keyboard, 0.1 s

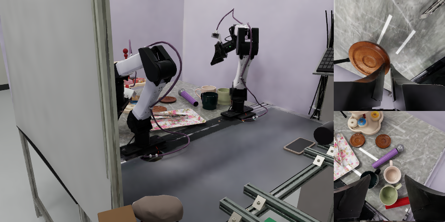R 267 326 1646, -85 47 25, 28 0 96, 87. L -232 503 1181, -5 94 33, 92 17 -36, 11. Camera 583, 0 36 93, 100 0 0

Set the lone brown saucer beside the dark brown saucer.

L> d2 r1 w2 x11
